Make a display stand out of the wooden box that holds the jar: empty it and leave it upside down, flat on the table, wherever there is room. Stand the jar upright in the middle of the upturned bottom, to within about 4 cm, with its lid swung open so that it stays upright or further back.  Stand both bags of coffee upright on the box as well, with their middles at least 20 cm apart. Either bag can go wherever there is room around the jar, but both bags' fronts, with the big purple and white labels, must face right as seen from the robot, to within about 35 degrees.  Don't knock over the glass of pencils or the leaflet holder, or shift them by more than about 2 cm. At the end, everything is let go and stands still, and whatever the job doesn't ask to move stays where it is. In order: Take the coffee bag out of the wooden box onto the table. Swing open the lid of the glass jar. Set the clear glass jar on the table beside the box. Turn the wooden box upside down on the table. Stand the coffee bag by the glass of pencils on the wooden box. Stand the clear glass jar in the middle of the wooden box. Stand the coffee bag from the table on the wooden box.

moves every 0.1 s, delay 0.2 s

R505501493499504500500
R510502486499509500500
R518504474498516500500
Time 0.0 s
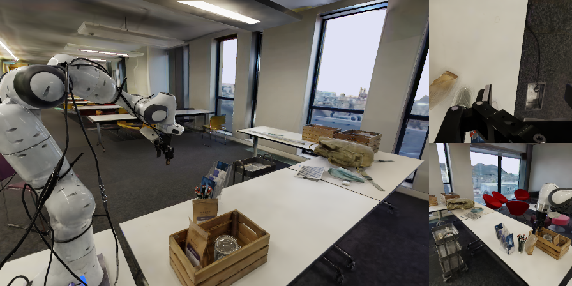C515 R435595496487598514435481573087e377504390

R524504465497521500500
R527503458496524499500
R528503455496526499500
R519501465497519498500
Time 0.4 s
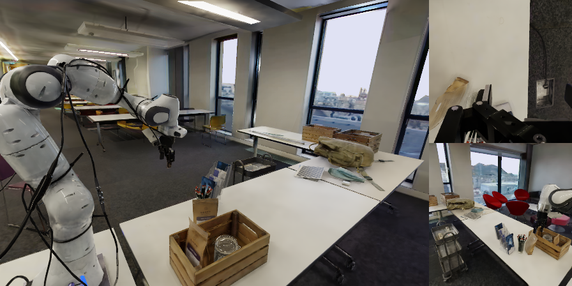C515 R440597491487598514446481582087e376504390

R518501465497519498500
R519502463496521498500
R515501470497517498500
R518502467496519498500
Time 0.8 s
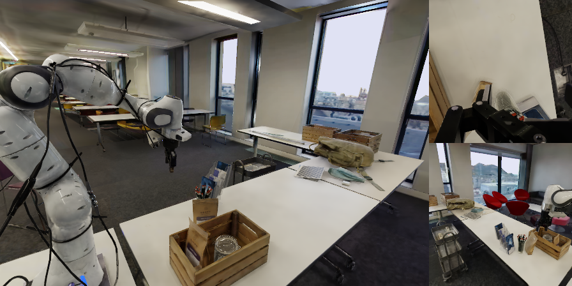C515 R447598481490599513465484592087e374505388

R521502464496521499500
R517501471497517499500
R519502467497518499500
R520503464496521499500
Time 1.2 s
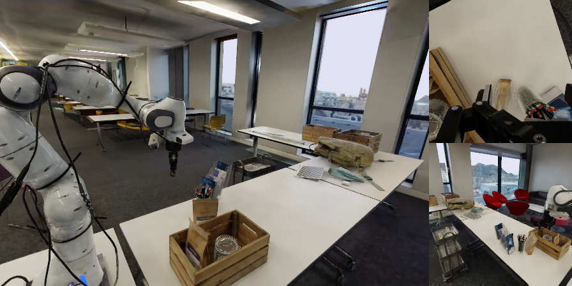C515 R453599472492599512483487598087e371505387

R516502470496517498500
R518504467496518498500
R520505465496521499500
R516504471497517499500
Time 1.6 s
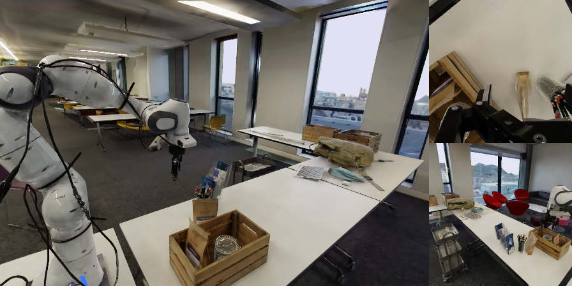C515 R459601464494599510500490600087e370505387

R519506468497518499500
R521507466496521498500
R517506472497517498500
R520508470497518498500
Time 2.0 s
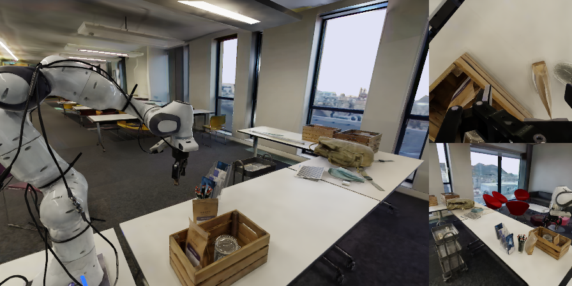C515 R464602456494600508518493598087e370505388

R522510467496520498500
R519509473497517498500
R521512470496518499500
R523515468496520499500
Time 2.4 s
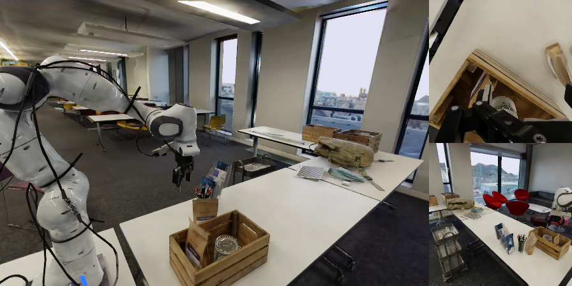C515 R469605447496600506536496593087e370505389

R520513473496517499500
R522515471497518500500
R523516471496519500500
R521514473497517499500
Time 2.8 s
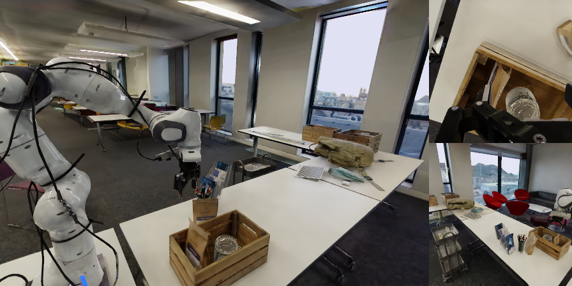C515 R475608439497600503552499586087e372505391

R520515475497516499500
R518514478497514499500
R516512480497513499500
R514511483497511499500
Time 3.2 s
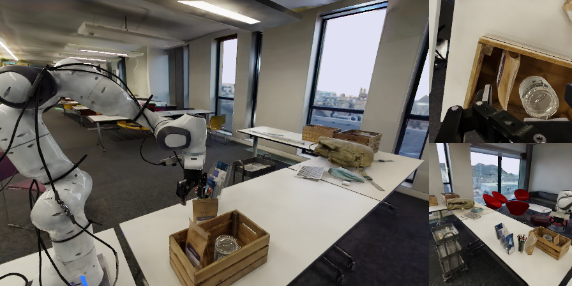C515 R480613431497600502565501576087e376504393

R512509486498509499500
R511507488498507499500
R510506489498506499500
R510505490498506499500
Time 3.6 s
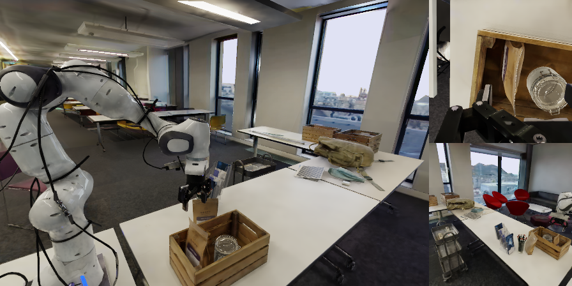C515 R483616427497600500572502569087e379504394

R510505490498506499500
R510505490498506499500
R509503492498504499500
R508502494498503499500
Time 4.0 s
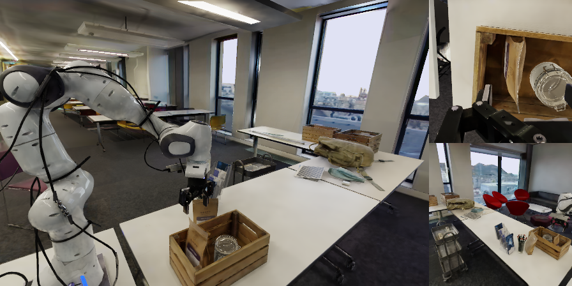C515 R484618425497600499576503565087e381504394

R507500496
R507499496
R506499497
R506498497
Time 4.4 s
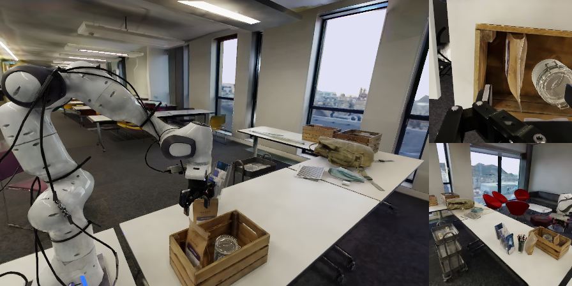C515 R485619424497600499577503564087e382504395

R505499498
R504499498
R503500499
hold
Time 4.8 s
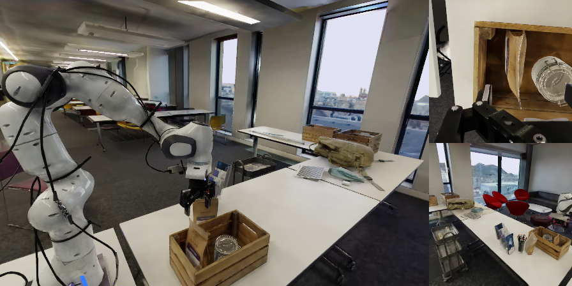C515 R486618423498600498578503563087e382504395

hold
hold
hold
hold
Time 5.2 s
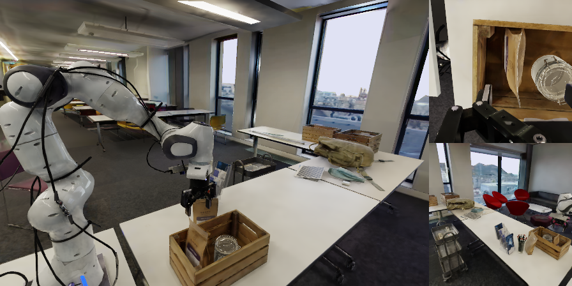C515 R486618423498600498578503563087e383504395

R498512499501501500460
R496525497501501500460
R495524497500501501460
R493529497500501501464
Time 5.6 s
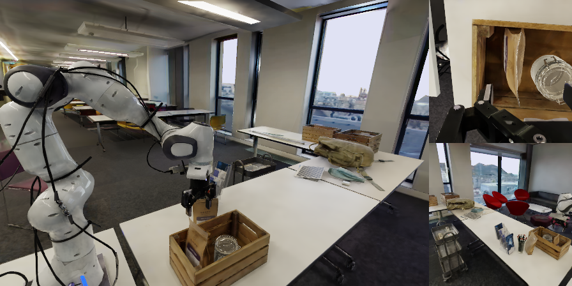C515 R487619423498600498578503563080e383504395

R494528498500501500475
R495527498500501500485
R494525497500500500495
R495518498
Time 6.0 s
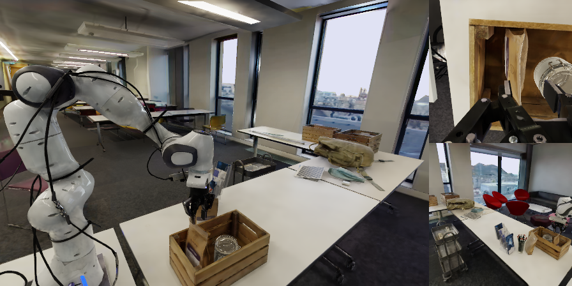C515 R486627422497600498579503562042e387504396

R495515498
R495512498
R495512498
R495512498
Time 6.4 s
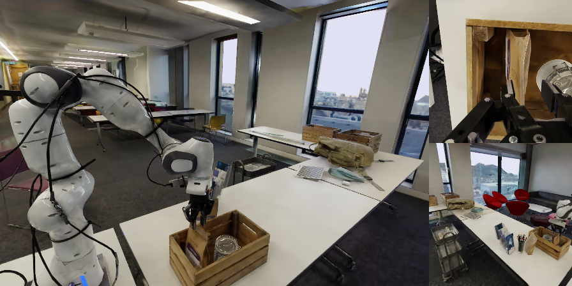C515 R486632422497600498579504562039e391504397

R495512498
R495512498
R495510498
R495507498
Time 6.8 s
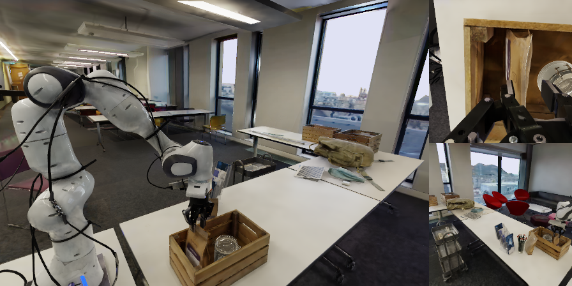C515 R486635422497600498578503562039e393504397

R495504498
R496502498
R496501498
R496501498
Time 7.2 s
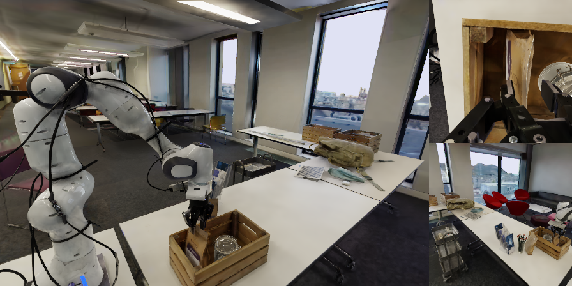C515 R486637422497600498578504562039e394504397

R496500498
R497499499
R498498499
R499497500
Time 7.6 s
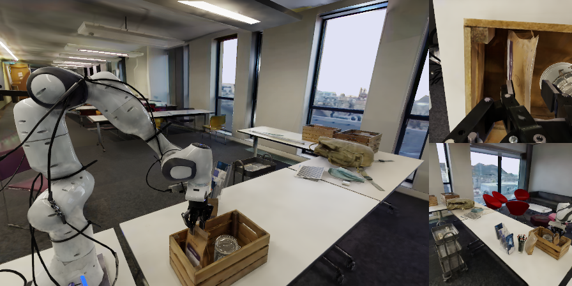C515 R485638422497600498578504562039e394504397

R499498500
hold
hold
hold
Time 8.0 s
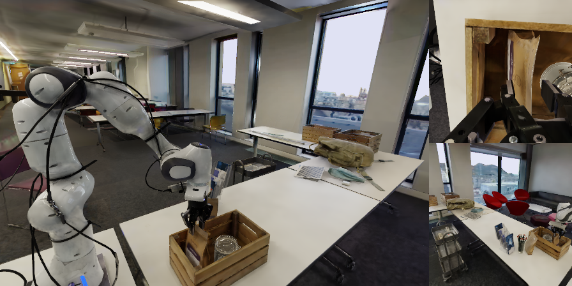C515 R485637422497600498578503562039e393504397

hold
hold
R501500500500500500460
R501500500500500500460
R501500500500500500463
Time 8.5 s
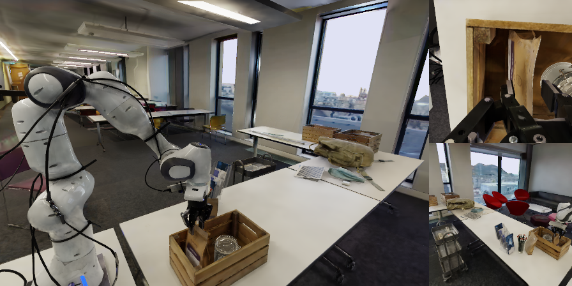C515 R485637421498600498578503562038e393504397

R501500500500500500473
R501500500500500500483
R501500500500500500492
R501500500500500500495
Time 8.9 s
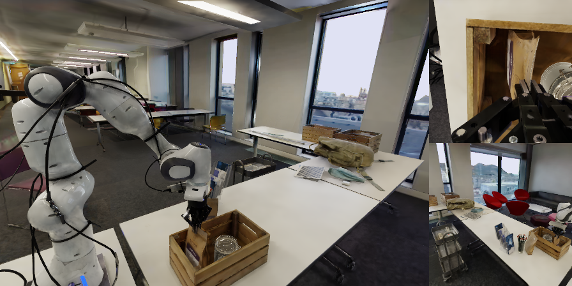C515 R485637421498600498578503562006e393504397

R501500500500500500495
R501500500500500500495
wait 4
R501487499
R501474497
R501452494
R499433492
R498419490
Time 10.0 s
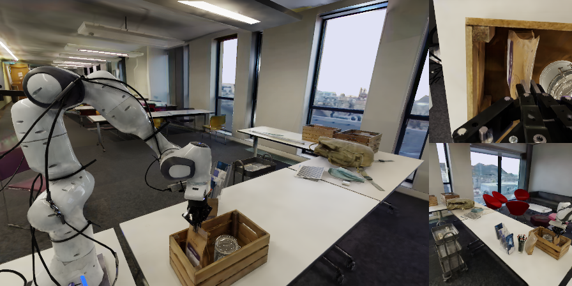C515 R485635421498600498579503562005e391504397

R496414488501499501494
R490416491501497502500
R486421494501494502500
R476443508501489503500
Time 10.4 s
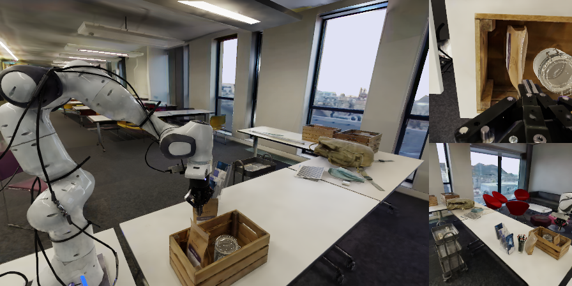C515 R487614419499600498580502560000e379504394

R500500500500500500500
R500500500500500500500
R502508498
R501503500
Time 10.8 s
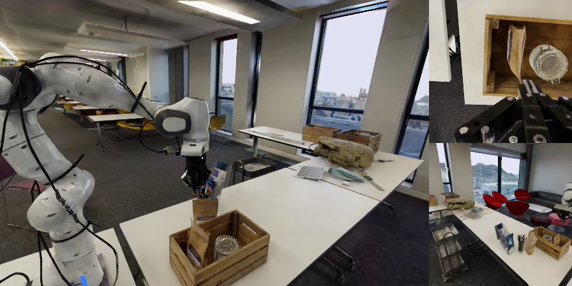C515 R485598418501600497578501562000e370505392

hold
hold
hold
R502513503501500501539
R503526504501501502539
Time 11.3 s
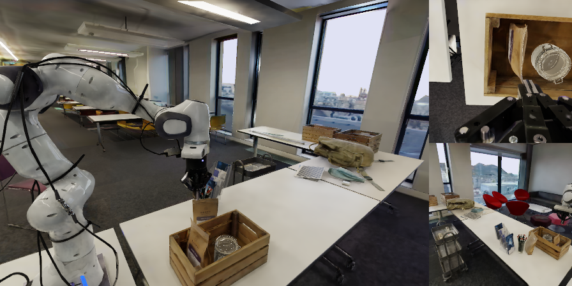C515 R485599418501600497579501562000e371505392

R504540506501502502537
R504550507502503503527
R503554509502503503518
R502555509502503503509
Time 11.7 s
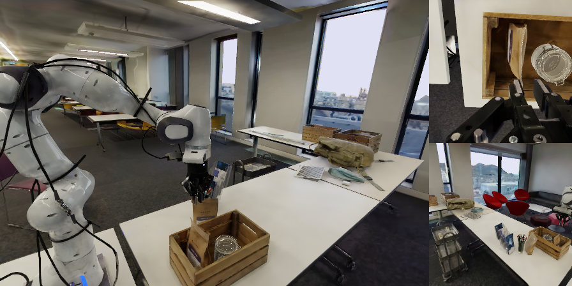C515 R486605418500600497579502561026e374504393

R501553509502503503500
R499546509502503502500
R498540508502502502500
R497534507
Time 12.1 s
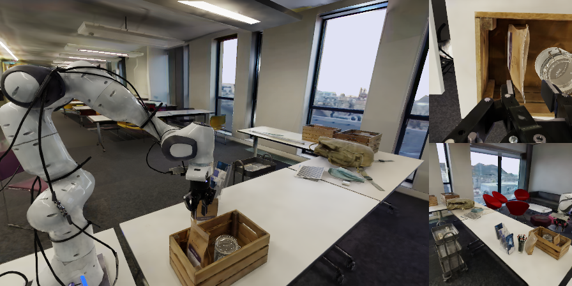C515 R487620419498600497581503559039e383504395

R497528506
R496523505
R496519505
R496516505
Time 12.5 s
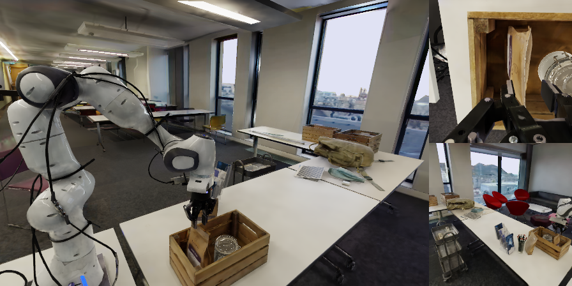C515 R488630419497600497581504559039e390504396

R496515505
R496514504
R496514504
R496514504
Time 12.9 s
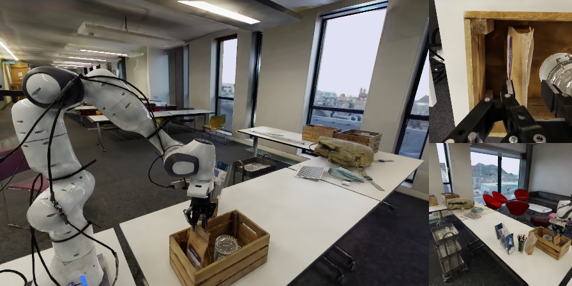C515 R488634419497600497581504559039e393504397

R496511504
R496508504
R496505504
R496504504
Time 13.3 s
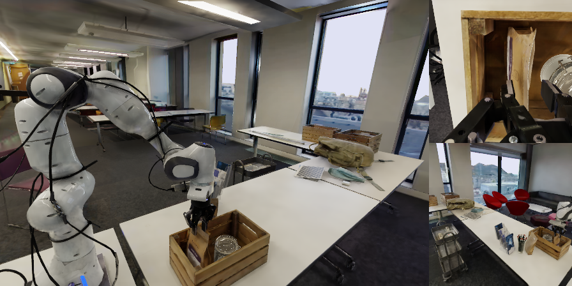C515 R488636419496600498581504559039e395504397

R496503504
R497502503
R498501503
hold
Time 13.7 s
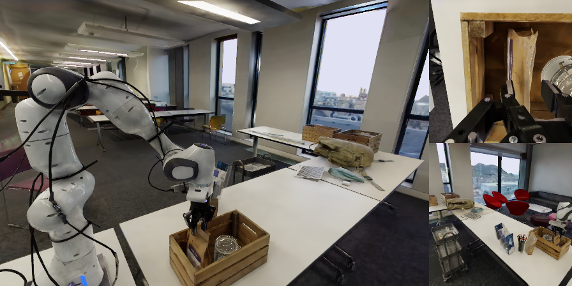C515 R487637420496600498581504558039e395504397

hold
hold
hold
hold
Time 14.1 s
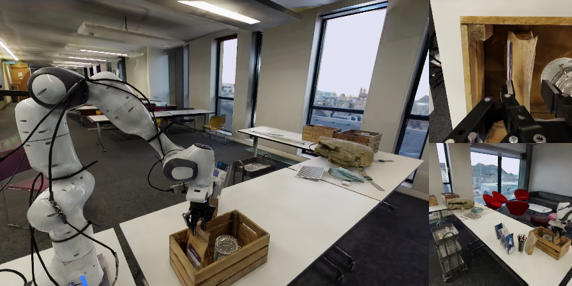C515 R486638421496600499581504558039e395504397

R500499499500500500461
R500499499500500500461
R500499499500500500463
R500499499500500500473
R500499499500500500483
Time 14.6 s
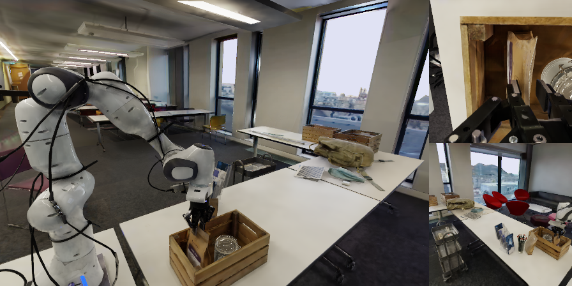C515 R486638421496600499581504558022e395504397

R500499499500500500492
R500499499500500500495
R500499499500500500495
R500499499500500500495
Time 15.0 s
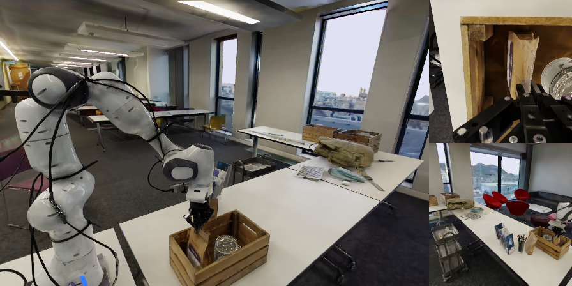C515 R486638420496600499581504558005e394504397

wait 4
R500486499
R500473499
R500451497
R499433496
R500420495
R499414495
R494415498500496500495
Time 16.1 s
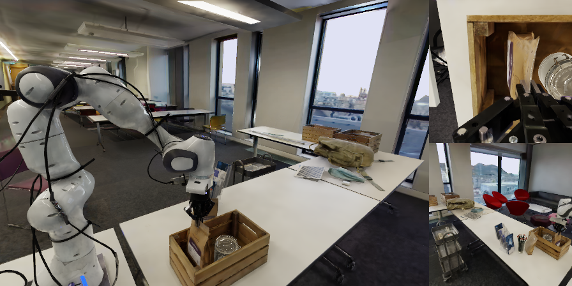C515 R487627419497600499582503557005e388504395

R490419502500494501495
R480441513500490501495
R472462522500486501495
R466480529500483502495
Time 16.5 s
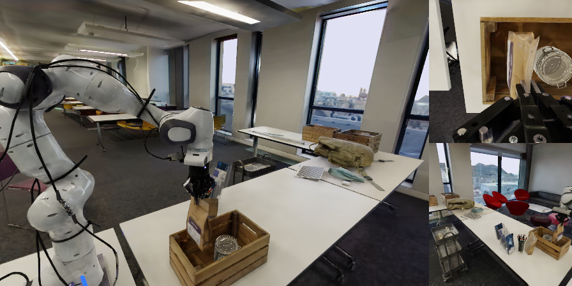C515 R486603419498600499581502559005e375504393

R474491522499487502495
R472498522499486502495
R470501522499485502495
R465502527500483502495
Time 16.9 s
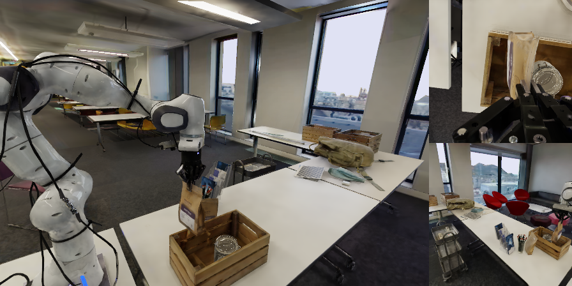C515 R478595427498600499572502569005e367506390

R471501520499487501495
R470500521499486500495
R468500522499485500495
R464500527499483501495
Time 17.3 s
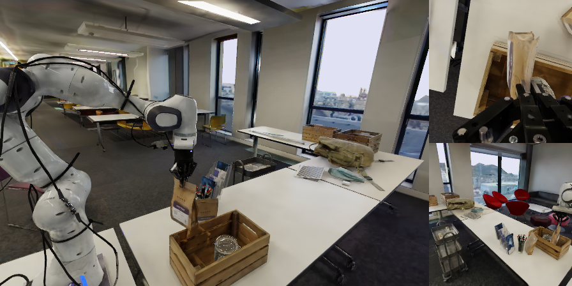C515 R470596435498600499562503578005e363507388

R471500520499487501495
R470500521499486501495
R469500522499485501495
R466501527499483501495
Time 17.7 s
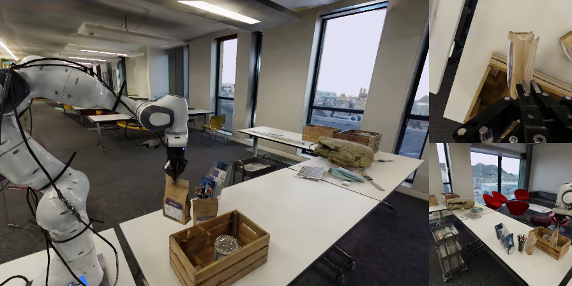C515 R461597443498600498551503586005e359508386

R473500520499487500495
R472500521499486500495
R470500522499485500495
R466501527499483501495
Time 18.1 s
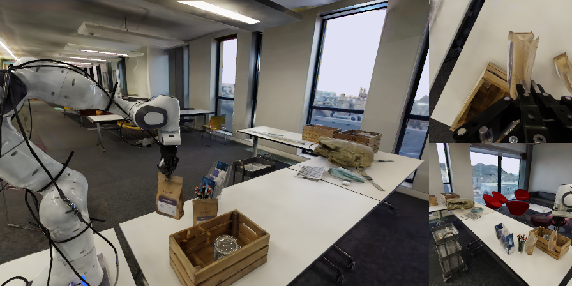C515 R452598451498600498538503592005e357509383

R473501521499487501495
R473501521499486501495
R472501523499485500495
R468501527499483500495
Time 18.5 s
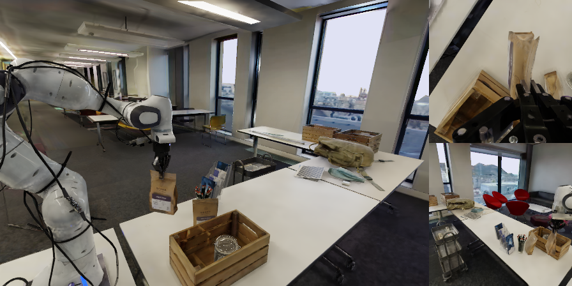C515 R443598459499600498525503597005e356510381

R474501522499486500495
R474501523499486500495
R474501525500485500495
R471501531500483500495
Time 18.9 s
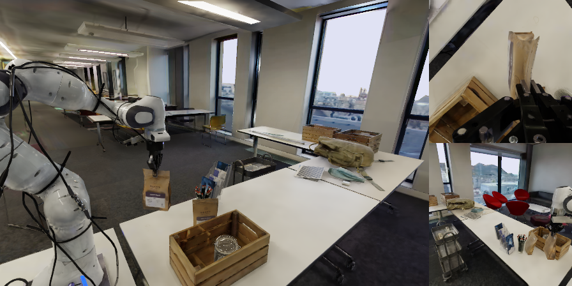C515 R435599465499600497513503599005e356510379

R478500526500486500495
R478502529500486500495
R477505532500485500495
R473507538500483500495
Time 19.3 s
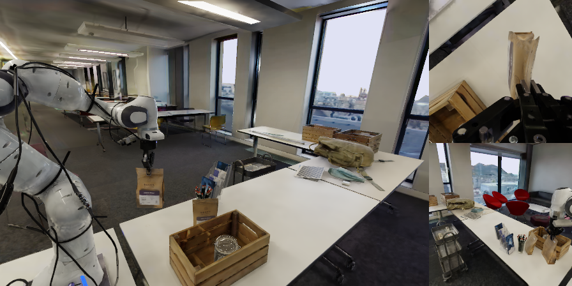C515 R425600472499600497498503600005e357510378

R479506532500486501495
R479511532500487501495
R479515533500486501495
R476520536500485501495
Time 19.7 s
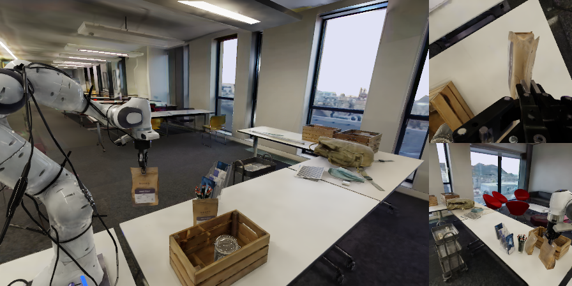C515 R417602479500600497484503599005e359509379

R481516530499488501495
R485524526499490501495
R489531524500491501495
R489539523500491501495
